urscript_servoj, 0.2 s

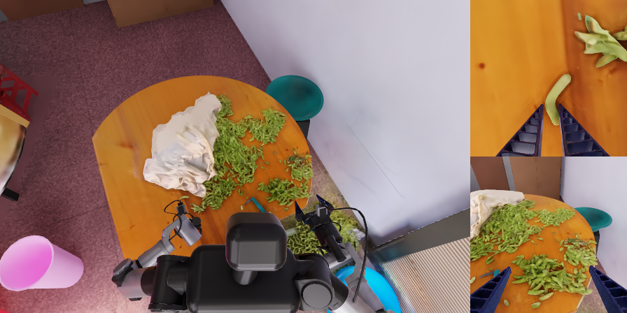R joints 41 -55 -8 -135 -21 2 -64, 346 -313 224, 93 27 -25, 28 -96 1, 103. L joints -7 45 -33 -127 17 89 21, 280 241 14, 33 11 -94, 32 -95 0, 22. Camera -81 44 1408, 48 -3 -88, -1 -100 2
servoj([0.7193, -0.9533, -0.1473, -2.3534, -0.3717, 0.0435, -1.1182]) # right
rq_move(0) # right
servoj([-0.1224, 0.7769, -0.5809, -2.2144, 0.2921, 1.5502, 0.3700]) # left
rq_move(201) # left

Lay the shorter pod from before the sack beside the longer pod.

servoj([-0.1281, 0.7894, -0.5567, -2.2581, 0.3197, 1.5901, 0.3723]) # left
rq_move(204) # left
